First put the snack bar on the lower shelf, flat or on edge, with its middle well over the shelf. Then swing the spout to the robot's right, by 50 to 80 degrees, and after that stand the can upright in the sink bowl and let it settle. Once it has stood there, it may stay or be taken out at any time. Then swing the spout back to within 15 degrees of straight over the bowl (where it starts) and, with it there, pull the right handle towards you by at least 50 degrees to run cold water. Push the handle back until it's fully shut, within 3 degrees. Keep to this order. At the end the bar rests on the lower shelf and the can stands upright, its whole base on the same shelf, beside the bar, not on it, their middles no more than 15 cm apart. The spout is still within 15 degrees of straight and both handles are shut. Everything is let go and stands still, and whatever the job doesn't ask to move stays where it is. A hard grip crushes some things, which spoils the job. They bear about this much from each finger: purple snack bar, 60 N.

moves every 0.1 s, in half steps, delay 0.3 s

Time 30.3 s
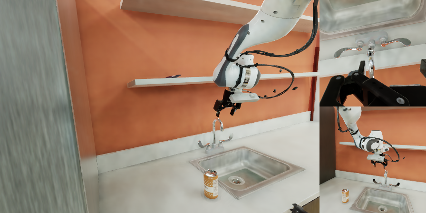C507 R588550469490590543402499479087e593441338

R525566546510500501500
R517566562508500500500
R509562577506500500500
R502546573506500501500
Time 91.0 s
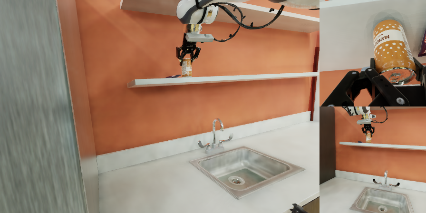C507 R538472483487588545404500471058e584445343

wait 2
R498500501500498502529
R498500501500498502529
R498500501500498502529
R500502502500498500522
R500504500498498500513
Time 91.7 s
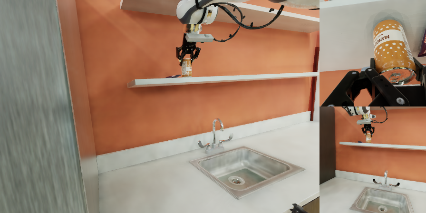C507 R538472483487588545404500471061e584445343

R500506500498498500505
R500506500
R502506500
R502506500
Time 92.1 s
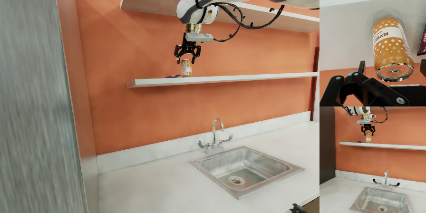C507 R538472483486588545404500471087e584445343

R502506500
R500504500
R500504500
hold
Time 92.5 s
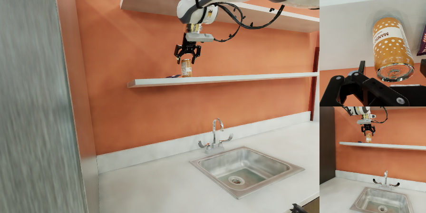C507 R538472483486588545404500470087e584445343

R506486483
R511468466
R519450441
R527434418
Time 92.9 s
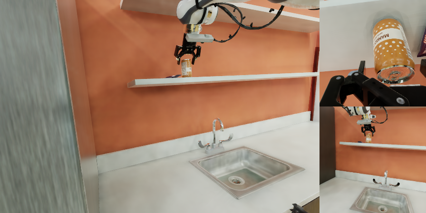C507 R538473483486588544404500470087e584445343

R534438408
R537452406
R534468416
R529482429
